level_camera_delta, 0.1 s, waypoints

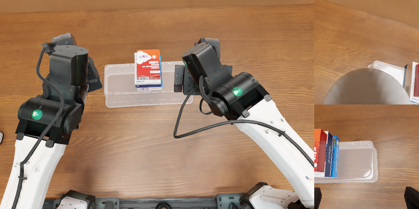R 105 645 311, -9 80 60, 100 8 4, 93. L -192 587 301, -15 66 74, 95 -11 29, 28. Camera 907, 0 94 33, 100 0 0

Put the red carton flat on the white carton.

R557509476506500499501 L549492520502494507497
